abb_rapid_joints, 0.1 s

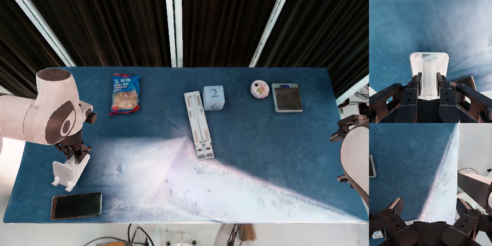R joints -5 -30 -10 -145 -6 116 32, 371 -358 318, 0 0 -100, -100 -3 0, 85. L joints 16 12 -6 -139 17 128 -31, 382 357 84, -38 14 -91, -30 -95 -3, 22. Camera 207 -9 870, 38 2 -93, 7 -100 1
T_ROB_R: MoveAbsJ [-5.2,-29.6,-10.1,-145.3,-5.6,115.7,32.0], vmax, fine, tool0;
T_ROB_R: g_MoveTo 84.9;
T_ROB_L: MoveAbsJ [16.4,11.7,-6.2,-139.0,16.8,128.2,-31.0], vmax, fine, tool0;
T_ROB_L: g_MoveTo 22.1;

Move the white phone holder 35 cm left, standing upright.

T_ROB_L: MoveAbsJ [19.8,14.5,-3.2,-133.3,12.0,123.6,-31.5], vmax, fine, tool0;
T_ROB_L: g_MoveTo 0.2;
